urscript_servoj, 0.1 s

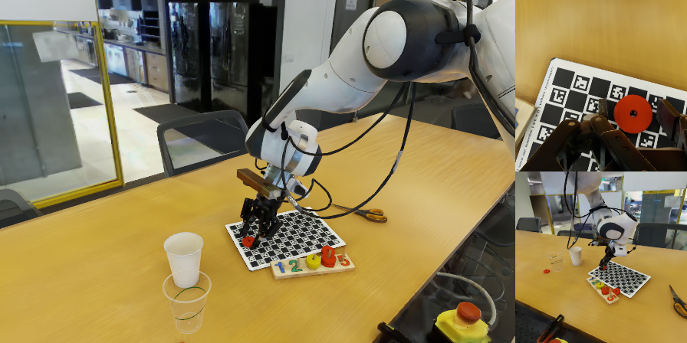R joints -20 43 2 -103 40 136 48, 619 -111 30, 11 47 -87, 99 -14 5, 52. Camera 105 450 593, 60 -68 -42, -74 -68 4
servoj([-0.3525, 0.7488, 0.0401, -1.7933, 0.7004, 2.3757, 0.8291])
rq_move(103)

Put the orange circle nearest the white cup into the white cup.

servoj([-0.3518, 0.7563, 0.0419, -1.7893, 0.7033, 2.3899, 0.8209])
rq_move(116)
